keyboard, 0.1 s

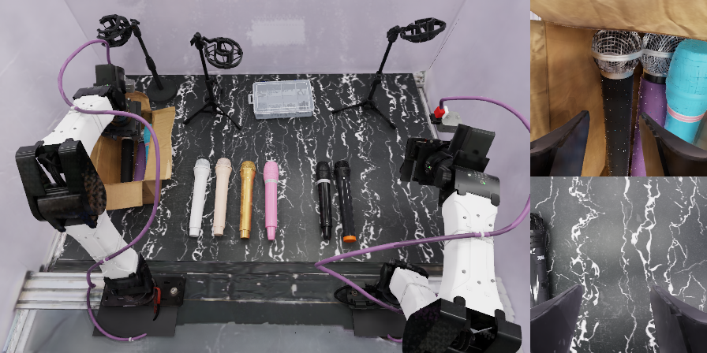R 356 657 389, 7 68 73, 100 1 -10, 61. L -418 720 545, -32 85 42, 95 29 14, 46. Camera 834, -1 87 49, 100 2 0

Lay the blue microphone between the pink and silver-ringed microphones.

L> d1 r3 s1 i2 e1 l3
